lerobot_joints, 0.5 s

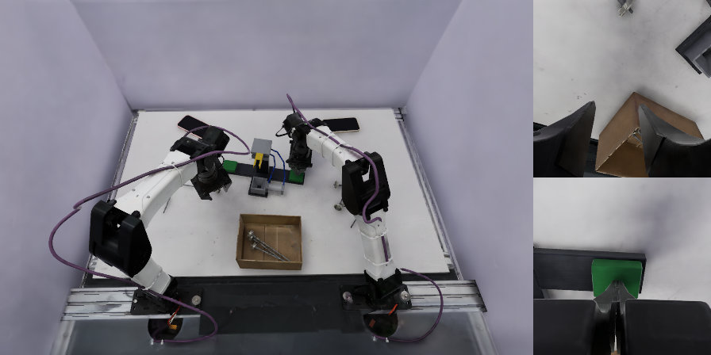R joints 26 131 111 -58 8 35, 425 -105 42, 26 -3 -97, -17 -99 -2, 0. L joints -27 93 80 -64 -10 -56, 290 164 140, 28 7 -96, 49 -87 8, 48. Camera -158 15 926, 53 -1 -85, -2 -100 0
{"right_j1.pos": 25.6, "right_j2.pos": 130.6, "right_j3.pos": 110.7, "right_j4.pos": -57.5, "right_j5.pos": 8.3, "right_j6.pos": 34.6, "right_grip.pos": 0, "left_j1.pos": -27.0, "left_j2.pos": 92.8, "left_j3.pos": 80.2, "left_j4.pos": -64.5, "left_j5.pos": -10.4, "left_j6.pos": -56.1, "left_grip.pos": 51}

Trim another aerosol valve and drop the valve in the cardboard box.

{"right_j1.pos": 25.6, "right_j2.pos": 131.6, "right_j3.pos": 109.9, "right_j4.pos": -56.3, "right_j5.pos": 8.3, "right_j6.pos": 34.7, "right_grip.pos": 0, "left_j1.pos": -13.4, "left_j2.pos": 104.4, "left_j3.pos": 89.1, "left_j4.pos": -63.9, "left_j5.pos": -2.0, "left_j6.pos": -24.4, "left_grip.pos": 52}
